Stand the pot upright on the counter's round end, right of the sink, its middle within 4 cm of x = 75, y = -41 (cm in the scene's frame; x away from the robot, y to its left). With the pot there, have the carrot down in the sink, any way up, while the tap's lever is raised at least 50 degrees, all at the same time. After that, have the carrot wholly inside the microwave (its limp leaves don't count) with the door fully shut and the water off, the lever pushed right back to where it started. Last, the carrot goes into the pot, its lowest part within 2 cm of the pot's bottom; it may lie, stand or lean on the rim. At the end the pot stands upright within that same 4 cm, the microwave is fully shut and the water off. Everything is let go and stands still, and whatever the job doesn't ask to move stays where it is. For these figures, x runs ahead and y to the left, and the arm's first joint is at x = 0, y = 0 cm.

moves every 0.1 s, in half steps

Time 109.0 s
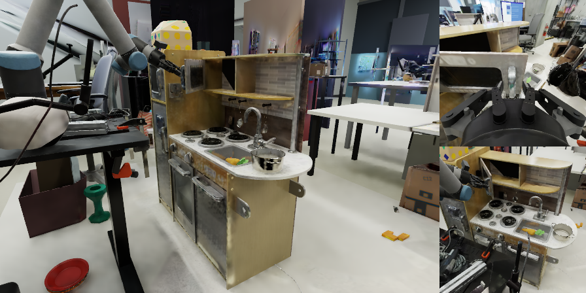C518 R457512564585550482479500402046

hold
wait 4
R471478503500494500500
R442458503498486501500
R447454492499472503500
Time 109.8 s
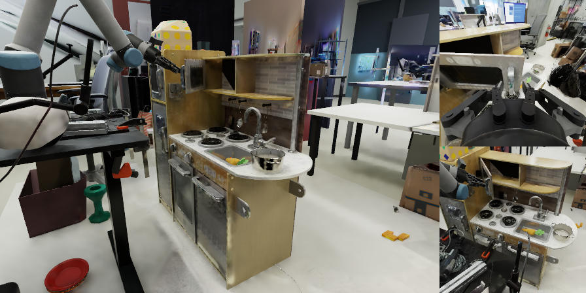C518 R452508564585550485483500402046

R475468481499462503500
R497478471499456503506
R497478471498456504506
R499478469498456504509
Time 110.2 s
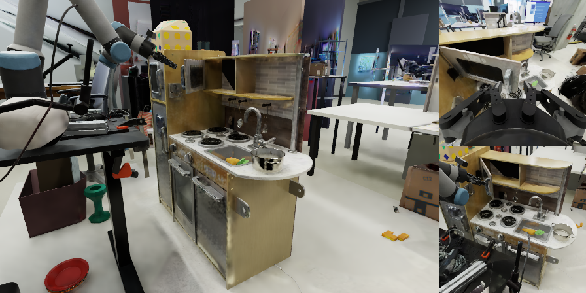C518 R449503560585552506508499400052

R499478469498458504500
R498480468499458503506
R498480468499458503500
R496480469499456503505
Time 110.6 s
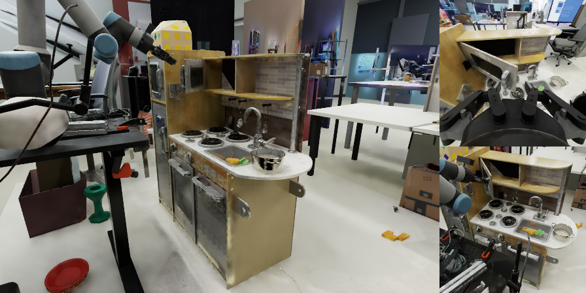C518 R449499554579554529534499406058

R499480469498456504500
R496480469498456504505
R498480468498456504500
R496480469498458504506
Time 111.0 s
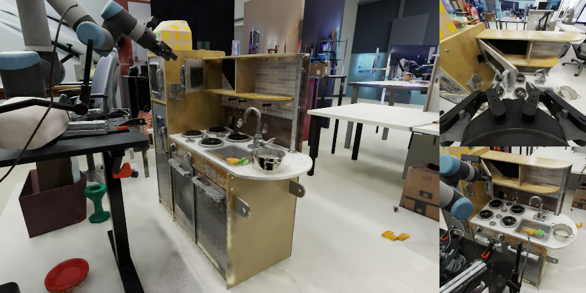C518 R448495548565556551562499422063

R498480468498458504500
R498486479499474503500
R499492491500488500500
hold
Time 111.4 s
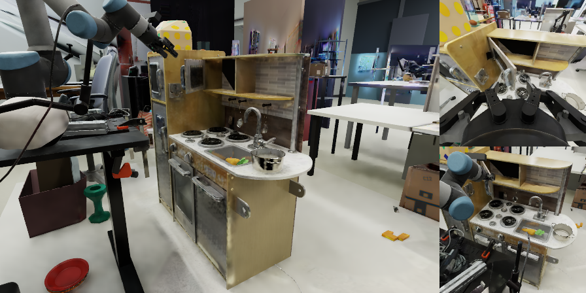C518 R448492545556558560573500432066

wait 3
R506504498
R524510496497496502500
R548522492492492503500
R573534487488486503500
R595548480486482504500
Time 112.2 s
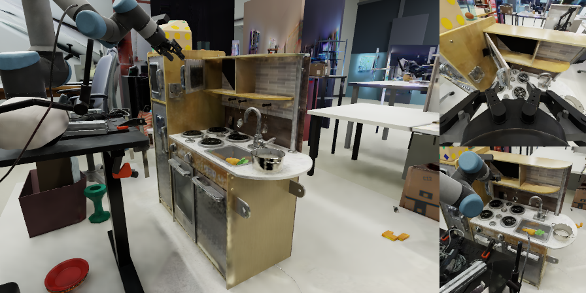C518 R457496543552561560577497436066

R612562473483478507500
R625578467483474507500
R633596462483470507500
R635614458484466508500
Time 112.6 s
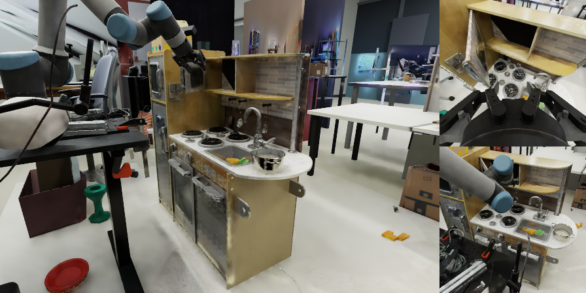C518 R480511538539570560587495451066

R633630455486464507500
R625644450488462508500
R616656447493462507500
R602664447496460508500
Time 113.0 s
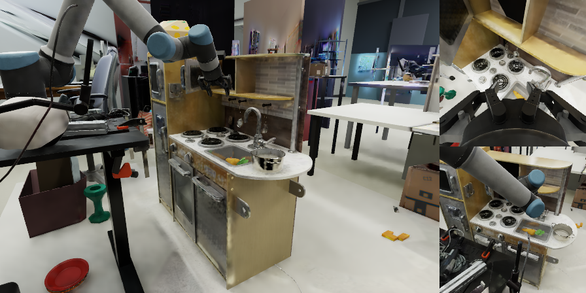C518 R500533530523575562595496470066

R588670448499462506500
R570668451502462506500
R555666453505466504500
R539656457508468504500
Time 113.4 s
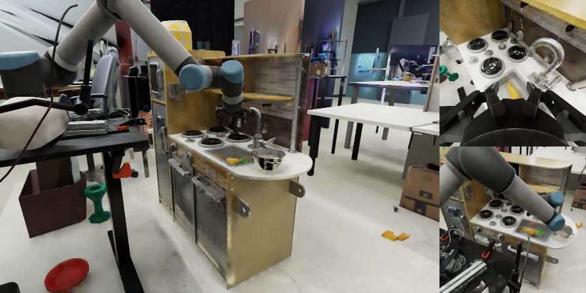C518 R514563521505576565600499494066

R528644462509472503500
R515624468509476503500
R508604476508480502500
R502578482506486501500
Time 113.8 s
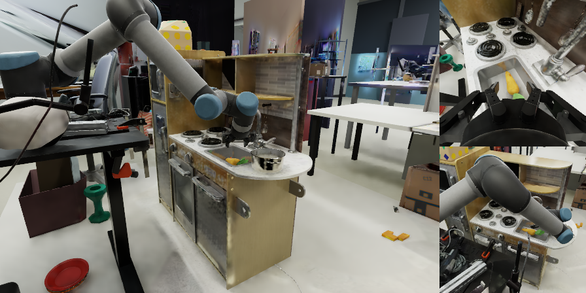C518 R518585515493572569599500510066

R499550488503492501500
R498526494
R498512497
R499508498
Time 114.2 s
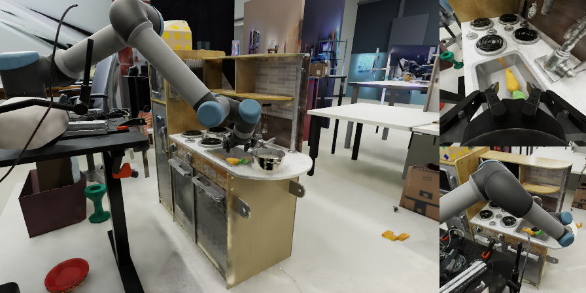C518 R518591514490571570599500514066

R497506499
R497506499
R499504498
R499504498
hold
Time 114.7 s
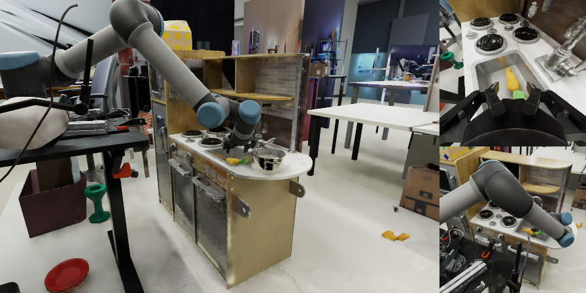C518 R518592514490571570599500514066

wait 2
R499510506500490493500
R497520514500482486500
R498520516500480486500
R498520516497482485500
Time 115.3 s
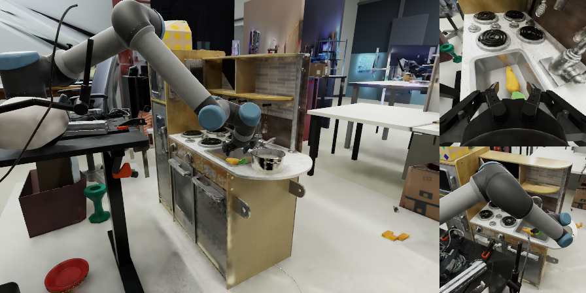C518 R518595515489572569597493523066

R499520517497480485500
R498520518499480484500
R498520516499484488500
R497518514499488491500
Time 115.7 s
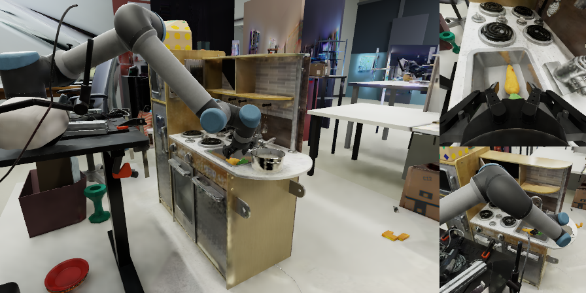C518 R517598518488574567593485533066

R498518516499488491500
R500516514499490491500
R501516512499490491500
R499512510498492494500
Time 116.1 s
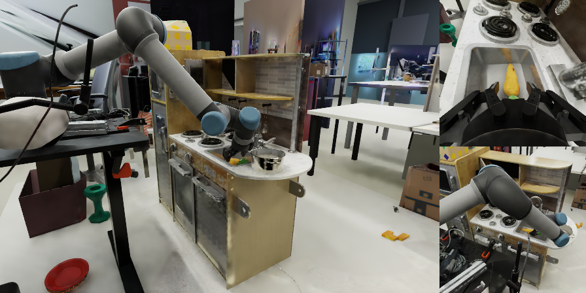C518 R517601519488575565590481539066

R499510510501494497500
R499508510
R499510510
R498508508
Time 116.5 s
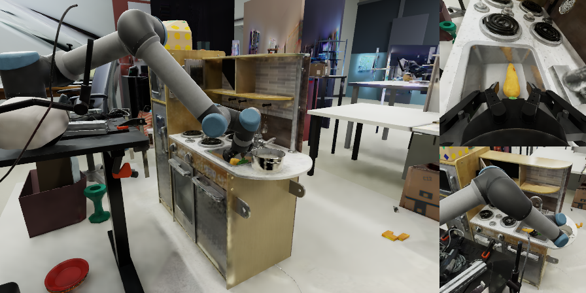C518 R517603520487575565589480540066

R498508508
R500506507
R501508509
R501506509
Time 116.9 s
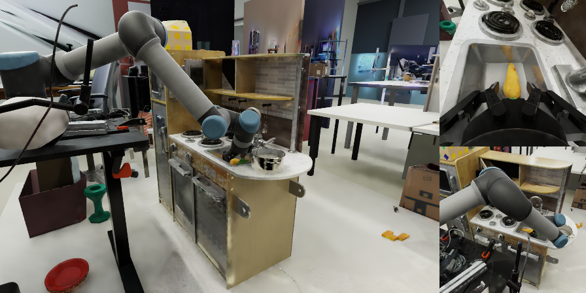C518 R517605521487575565589480541066

R501506509
R500504507
R500504507
R500502507
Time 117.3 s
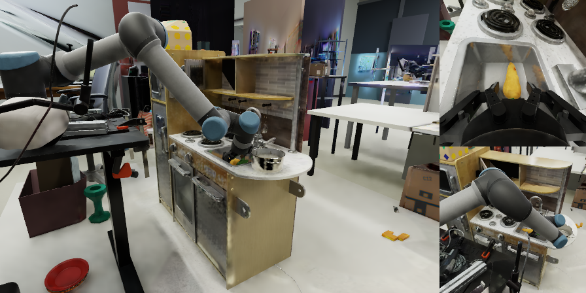C518 R517606522487575565589480541066

R500504507
R500504507499500498500
R500504507
R500504507
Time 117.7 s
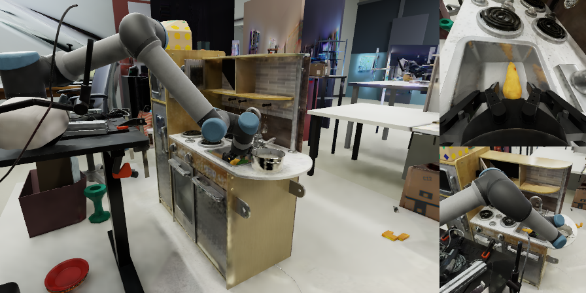C518 R517607522487575565589480541066

R500502507
R500502507
R500502507
R499502506
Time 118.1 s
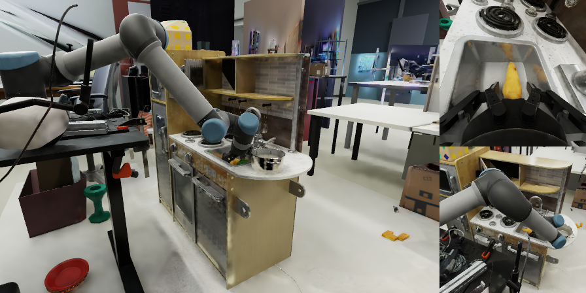C518 R517607522487575565589480541066

R499500506
R501500504
R501498504
R501498504
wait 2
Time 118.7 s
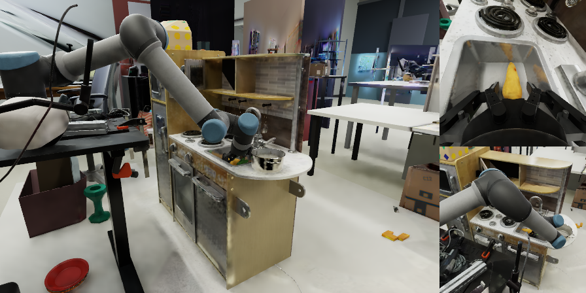C518 R517608523487575565589480541066

hold
hold
R500498500502498499460
R500498500502498499460
R502498499500500500460
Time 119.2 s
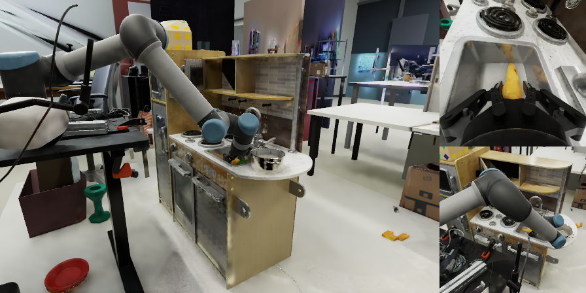C518 R516607523487575565589479541050

R502500499500500500460
R502500499500500500465
R500500500500500500467
R500502500500500500467
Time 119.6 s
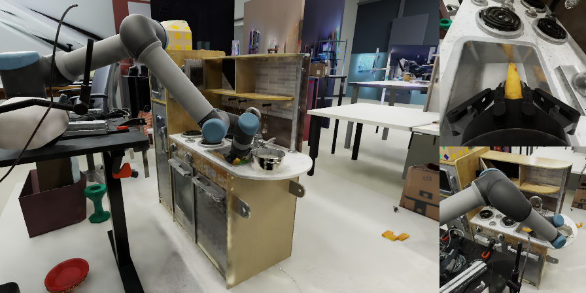C518 R517607523487575565589479541034

R500500500500500500467
hold
hold
hold
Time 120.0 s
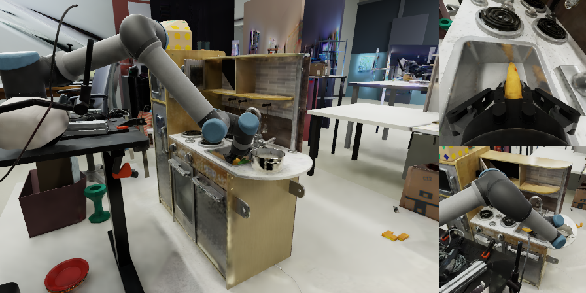C518 R517607523487575565589479541034

hold
R501458494
R501414490
R502380489
R504376488
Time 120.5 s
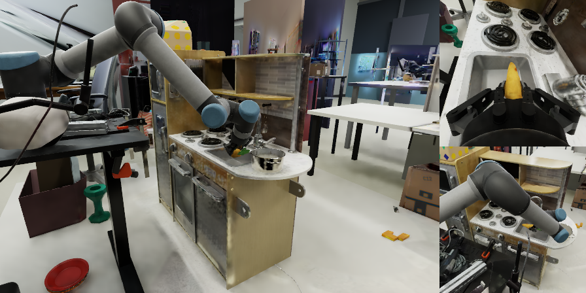C518 R517593522487575565589480541034

R496380505503506501490
R486382519507510503490
R471400550513520508490
R463412570517526511490
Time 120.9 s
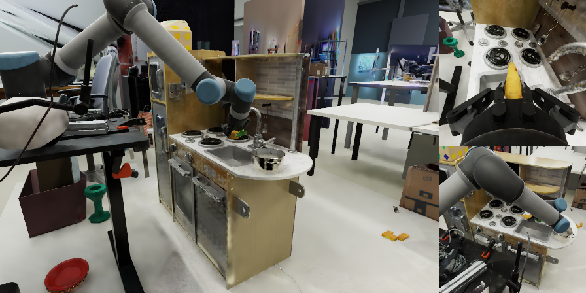C518 R513574527490571570593481532034

R455424588519530514490
R453424589519530514490
R455426590519530514490
R455426590519532514490
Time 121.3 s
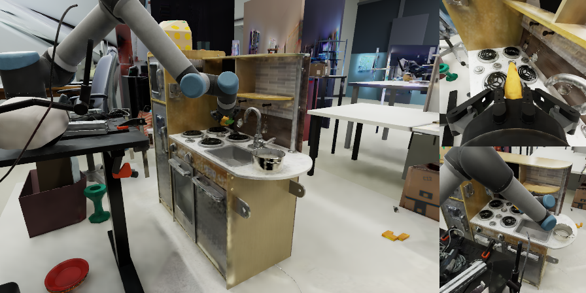C518 R505561543499561579598487512034

R455426590521532513490
R453426589522530514490
R456426589521528513490
R460426592521526513490
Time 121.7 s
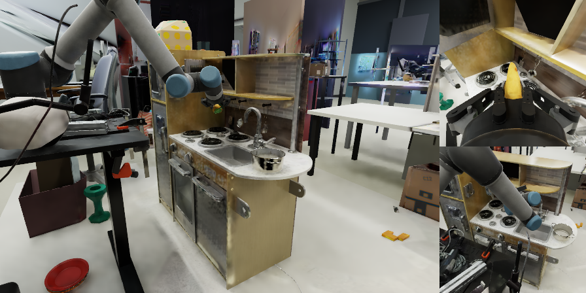C518 R497549559510551585600495491034

R474424594524518508490
R482422596528512506490
R498424598532502501490
R505426598532498498490
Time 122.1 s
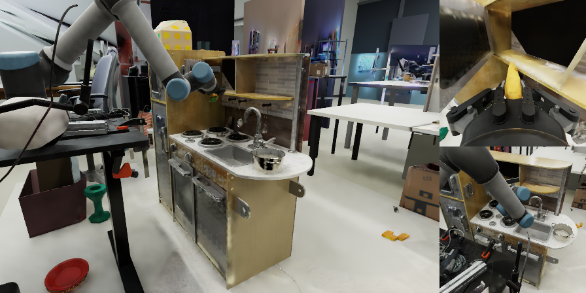C518 R494536574515538591599500484034

R513428599533494495490
R511430599533494495490
R506458563521496498490
R501486526510498501490
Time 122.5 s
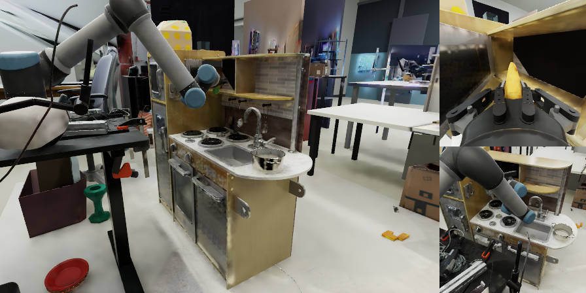C518 R496524591512519597599500487033

hold
hold
hold
R503502512
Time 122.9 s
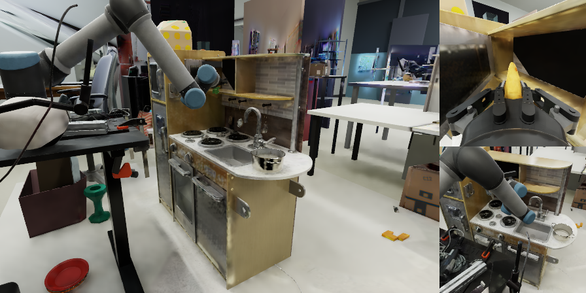C518 R496524591512519597599500487033

R508502523
R509502532
R509502532
R509502532
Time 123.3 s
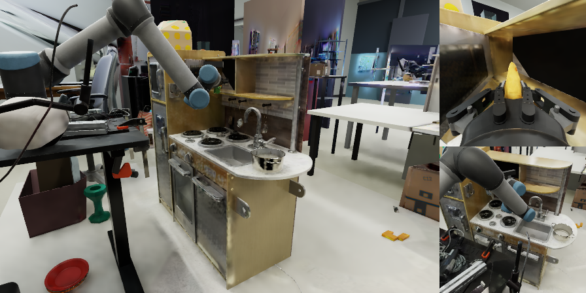C518 R498524596512519597599500487033

R509504532
R506504523
R506504523
R508504526
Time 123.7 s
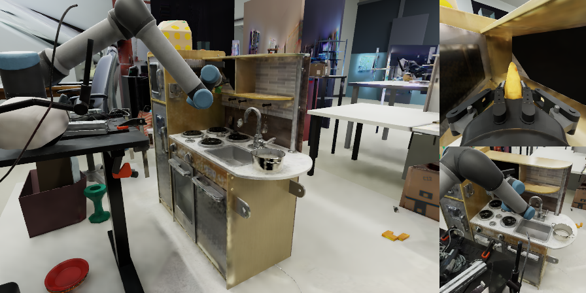C518 R499524600512519597599500487033

R511504534
R509504532
R508504531
R509504528
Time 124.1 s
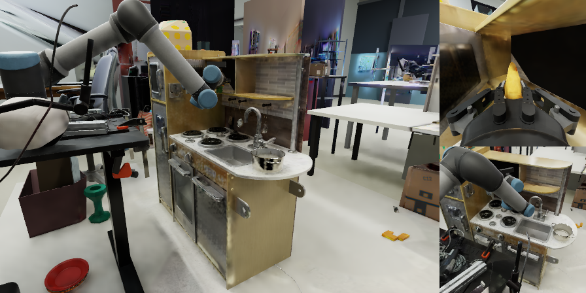C518 R501524606512519597599500487033

R507506524
R506506523
R504508521
R505506518
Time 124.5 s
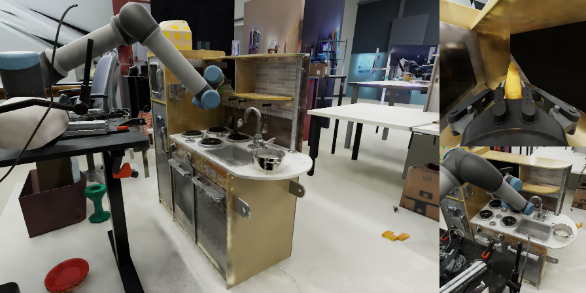C518 R502525610512518598599500487033

R504506517
R503506515
R503506515
R503506512
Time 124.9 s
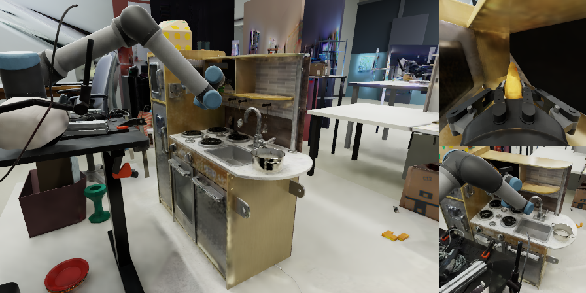C518 R503525612512518598599500487033

R503506512
R502506511
R502506511
R501506509
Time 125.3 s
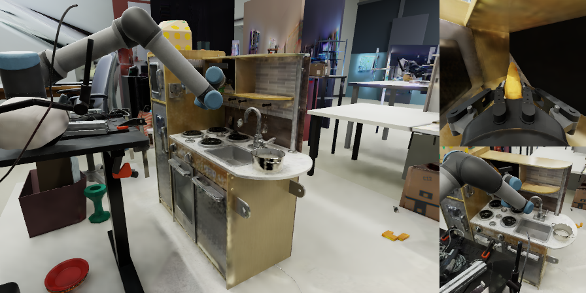C518 R504525614512518598599500487033

R501506509
R500504507
R502504506
R502504506
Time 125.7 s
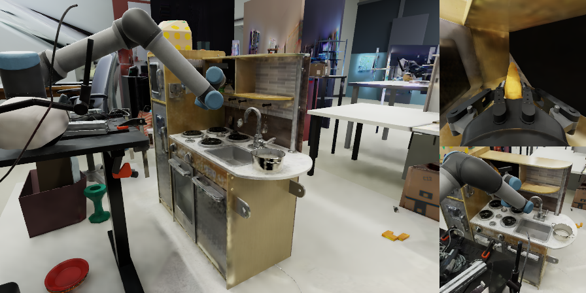C518 R504526615512518598599500487033

R503504508
R501504509
R500506507
R500506507
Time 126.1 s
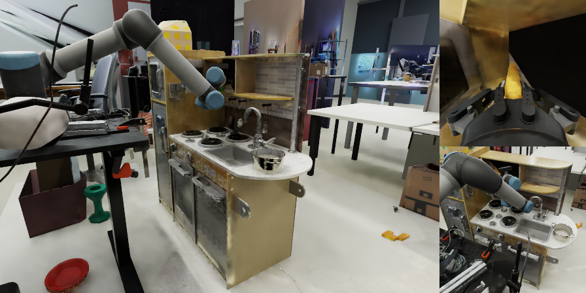C518 R504526616512518598599500487033

R502504506
R502504506
R500504507
R500506507
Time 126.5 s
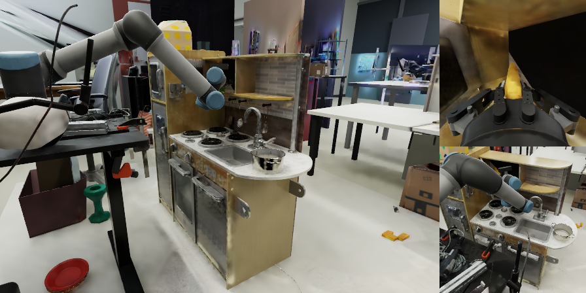C518 R504526617512519598599500487033

R501504504
R501504502
hold
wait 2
R498502501498500501529
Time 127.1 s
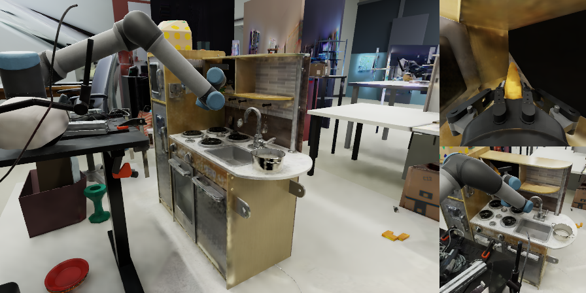C518 R504526617512519597599500487033

R498500501498500501529
R500500500500500500529
R500496500501500497522
R500496500499500498510
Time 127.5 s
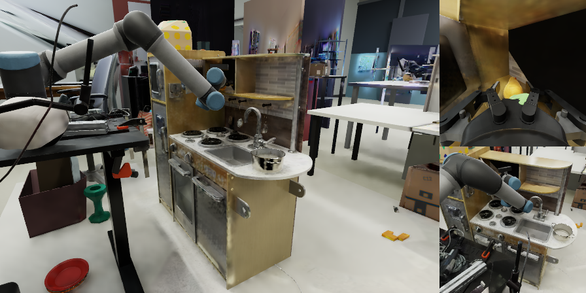C518 R504527617512519597599500487062

hold
hold
hold
hold
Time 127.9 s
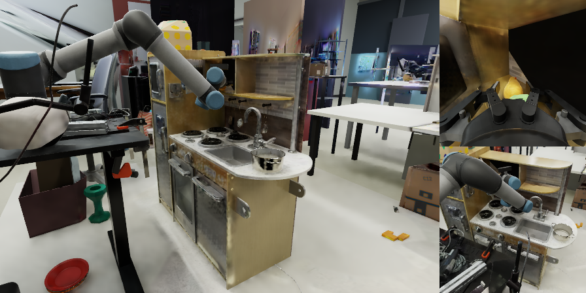C518 R504527617512519597599500487062

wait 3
R494474463513500498500
R488450424525502498500
R482436394525506498500
R482440394514508500500
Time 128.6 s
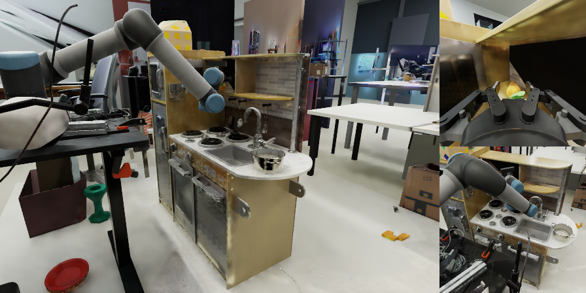C518 R502518604515507599599500485062

R483440396498512501493
R483438396491514504493
R482436394485516503489
R482434394485518503495
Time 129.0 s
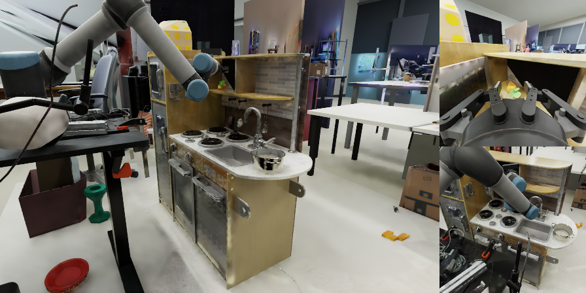C518 R499506585523513596597501477053

R477434400484524506492
R470436405486532507500
R466444420487538509500
R465450430488540508500
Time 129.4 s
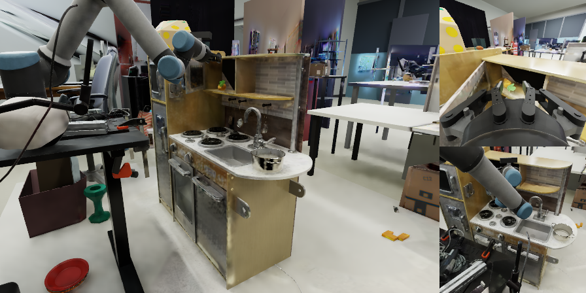C518 R493495569541523588591502458047

R464456447489540509500
R463462452491540508500
R462466458492540510500
R462466461492540510500
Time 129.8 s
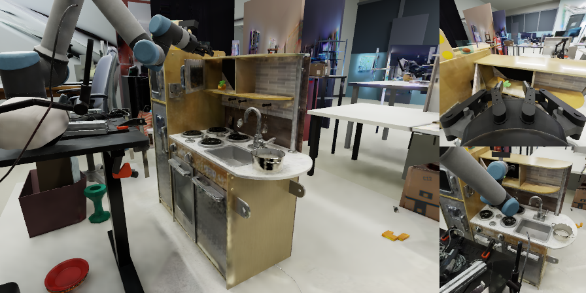C518 R487489562558530576579504438047

R461466463492540510500
R461466463491540508500
R460468462492540510500
R458468463492540510500
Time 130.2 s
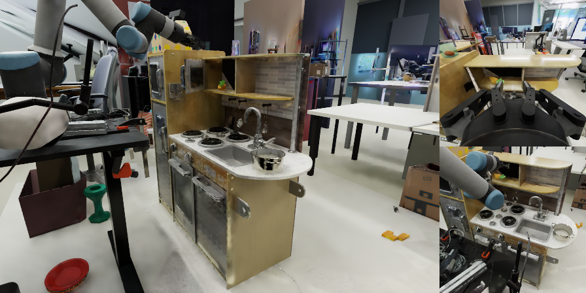C518 R479482554575538554558504418047

R458468463494542509500
R460468465494542509500
R460468465492540510500
R460470465492540510500
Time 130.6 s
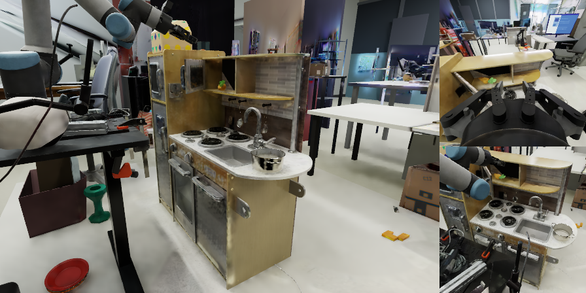C518 R472476547583545532534503406047

R458470463492540510500
R458470463494540509500
R473480477494526506500
R489490491498510501500
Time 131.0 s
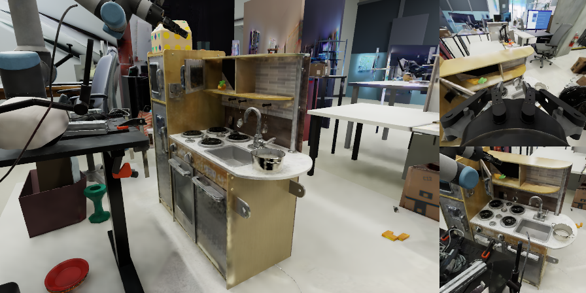C518 R465471541586550512514500401047

hold
hold
hold
hold
R500510507499504503500
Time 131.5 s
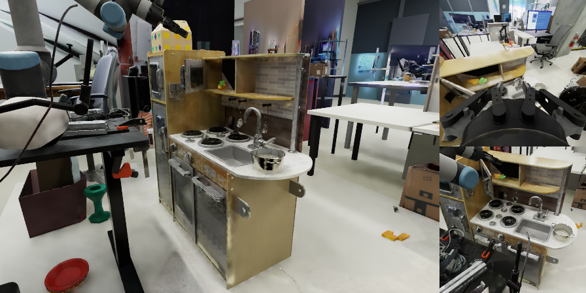C518 R465471541586550512514500401047

R496532522502510506500
R486560543502520511500
R473584564503528512500
R458594578501534509500
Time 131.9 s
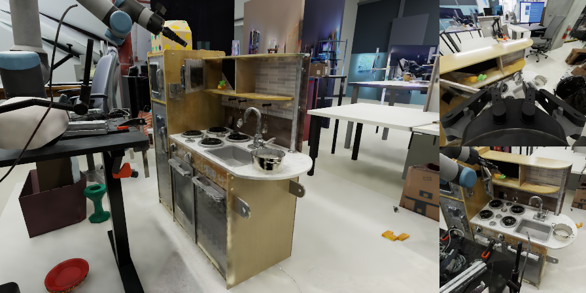C518 R462482550584555502501502400047

R445594583499536503500
R435584582496534498500
R432570574494530492500
R440552562495522489500
